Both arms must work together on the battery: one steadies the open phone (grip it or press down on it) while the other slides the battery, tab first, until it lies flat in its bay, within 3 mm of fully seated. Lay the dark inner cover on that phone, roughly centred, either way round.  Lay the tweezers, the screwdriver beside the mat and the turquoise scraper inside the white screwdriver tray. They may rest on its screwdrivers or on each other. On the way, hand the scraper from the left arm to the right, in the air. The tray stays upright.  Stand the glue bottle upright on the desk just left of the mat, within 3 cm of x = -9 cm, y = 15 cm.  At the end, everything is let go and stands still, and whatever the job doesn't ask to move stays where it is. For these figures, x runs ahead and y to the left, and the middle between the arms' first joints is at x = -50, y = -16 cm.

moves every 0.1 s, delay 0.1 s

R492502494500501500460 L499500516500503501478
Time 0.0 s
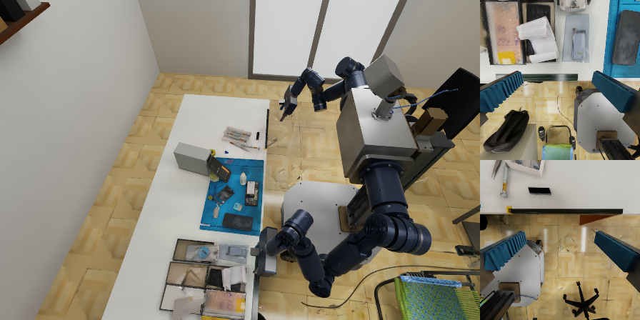C554 R558763532471596504508499600091e613742558 L516763320471596503509500600091e573743295

R484504488500503501460 L498500532501506502478
R476506482500504501460e482494497 L498501548502509503492
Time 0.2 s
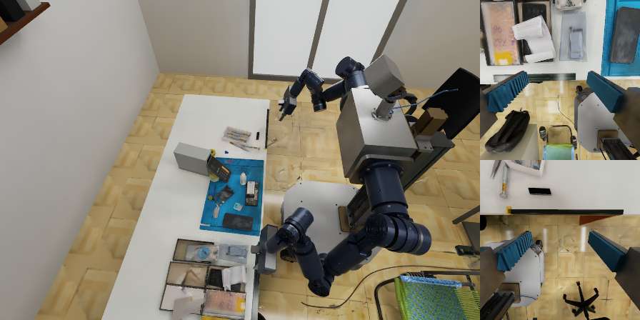C554 R556764531471596504509498600065e611742557 L516764324471596503512500599074e572744296

R470507478499505501474e477492496 L497500558502511504500e489497514
R467507476500505501487 L497500562502512504500e487495514
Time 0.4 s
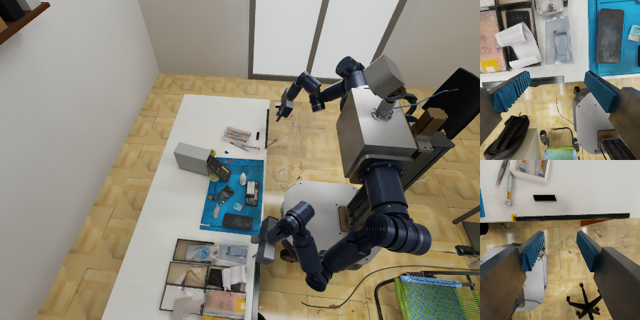C554 R551765526471595505513499599039e607741556 L516764335469595506519499598071e570744300

R466508474500505501495 L496500561502513504500
R465508473500505502500 L496500562503512504500
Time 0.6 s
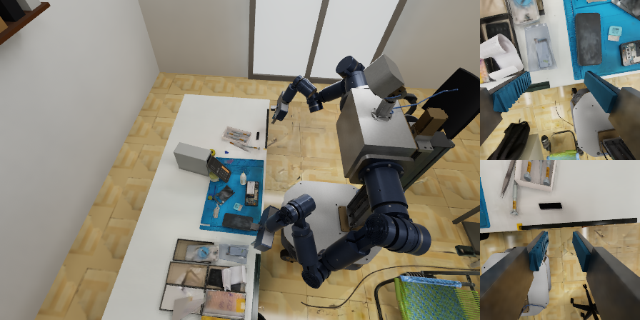C554 R544767521470595507516498599032e602740552 L515764348468594510528499596070e568743303

R465507473500505502500e475493483 L497500562503512504500
R465507473499505501500e475492483 L497500562502512504500
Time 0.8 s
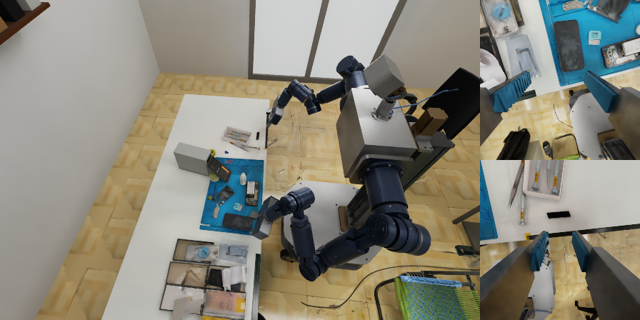C554 R537769516469595508520498598031e597739548 L514765361466593515536498593070e566742309

R465508474499505501500 L497499562502512504500
R465508473500505502500 L497499562502512504500
